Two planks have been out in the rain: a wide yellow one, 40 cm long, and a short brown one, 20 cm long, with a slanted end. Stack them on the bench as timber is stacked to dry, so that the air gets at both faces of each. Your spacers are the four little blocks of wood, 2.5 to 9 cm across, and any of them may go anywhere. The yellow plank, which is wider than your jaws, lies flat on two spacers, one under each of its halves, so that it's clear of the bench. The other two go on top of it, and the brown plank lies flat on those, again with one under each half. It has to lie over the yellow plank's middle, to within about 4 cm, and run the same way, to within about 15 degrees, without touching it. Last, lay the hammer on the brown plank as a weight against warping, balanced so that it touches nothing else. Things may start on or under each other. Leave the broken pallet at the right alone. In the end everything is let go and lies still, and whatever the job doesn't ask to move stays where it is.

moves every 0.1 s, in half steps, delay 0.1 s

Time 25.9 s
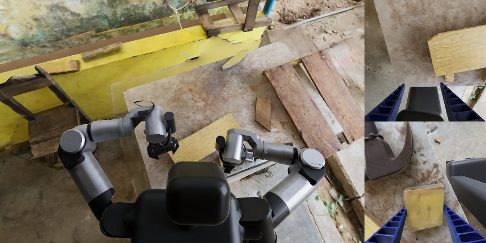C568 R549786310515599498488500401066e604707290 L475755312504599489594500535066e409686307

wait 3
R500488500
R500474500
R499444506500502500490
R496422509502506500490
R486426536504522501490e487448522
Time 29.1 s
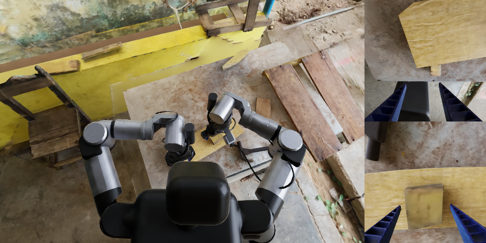C568 R534775342503599488413497450091e585698306 L499767301507598484592500539060e426693314

R518418510498480500500 L553556472
R539416526500462498500 L524530491
R555428532498444498500e501448496 L507512495
R567456534499438496500e501458496
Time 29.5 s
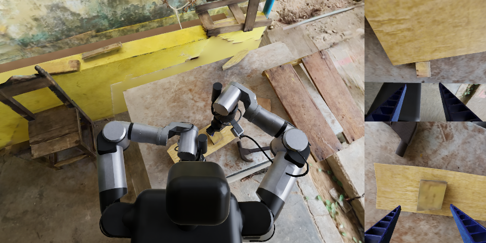C568 R541760346507599488432496427091e585692306 L506774297507598482592501539060e436698316

R572478537499436494500
R572494535497434493500
R570498537499434494500
R572500535501434494500
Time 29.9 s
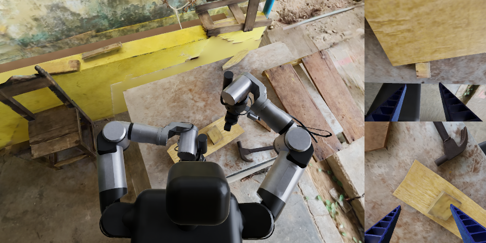C568 R555757353516598494476498403091e586687305 L506774297507598482592501539060e436698316

R572502535501434494500
R572502535501434494500e515486489
R571502533501434494500e517486487
R570500535503434495500
